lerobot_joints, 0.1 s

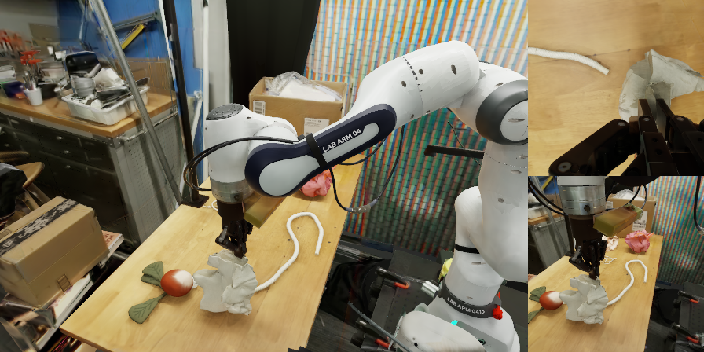R joints 29 6 4 -109 0 113 31, 486 317 212, -2 1 -100, -4 100 1, 6. Camera 125 773 784, 46 -71 -54, -84 -54 0
{"j1.pos": 28.9, "j2.pos": 6.4, "j3.pos": 4.2, "j4.pos": -108.5, "j5.pos": -0.3, "j6.pos": 113.0, "j7.pos": 30.6, "grip.pos": 8}

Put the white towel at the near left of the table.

{"j1.pos": 30.8, "j2.pos": 5.4, "j3.pos": 6.3, "j4.pos": -112.9, "j5.pos": -1.8, "j6.pos": 117.3, "j7.pos": 27.4, "grip.pos": 1}
